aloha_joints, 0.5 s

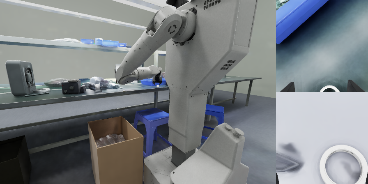R joints -108 -28 85 40 -97 -53 -12, 945 -254 595, 83 9 -54, 11 -99 0, 89. L joints 45 23 -74 -104 78 40 -46, 540 -157 37, 57 -44 -70, -62 -78 -1, 52. Camera -498 652 206, 86 -47 -20, -48 -88 0
[0.782, 0.401, -1.298, -1.807, 1.365, 0.694, -0.801, 0.58, -1.891, -0.489, 1.492, 0.703, -1.698, -0.933, -0.211, 0.98]

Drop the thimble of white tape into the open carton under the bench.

[0.801, 0.406, -1.360, -1.780, 1.362, 0.637, -0.757, 0.55, -1.891, -0.489, 1.492, 0.703, -1.698, -0.933, -0.211, 1.00]
